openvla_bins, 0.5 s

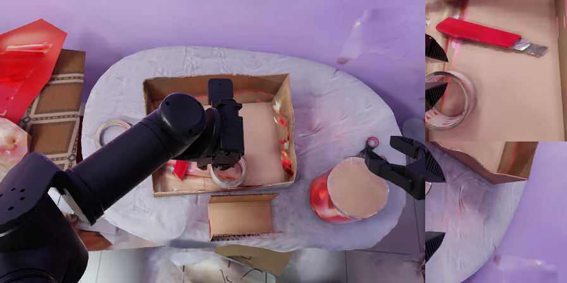R 357 13 763, -38 -44 81, 90 -36 23, 63. L 1 53 825, -10 33 94, 100 1 10, 27. Camera 850, 10 -34 -94

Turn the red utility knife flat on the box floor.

139 127 143 113 124 77 169 90 95 137 149 143 161 135
